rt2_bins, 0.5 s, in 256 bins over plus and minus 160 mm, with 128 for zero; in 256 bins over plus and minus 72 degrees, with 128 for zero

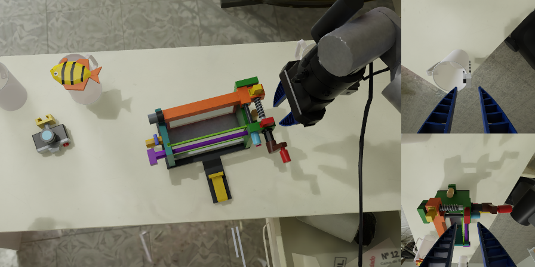R 452 -120 208, -7 25 -96, -96 -28 0, 34. L 259 555 185, 3 2 -100, -72 -70 -4, 35. Camera 138 31 1125, 28 1 -96, 2 -100 0

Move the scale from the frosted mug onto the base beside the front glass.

0 128 128 128 128 128 128 168 128 128 112 129 127 127 170
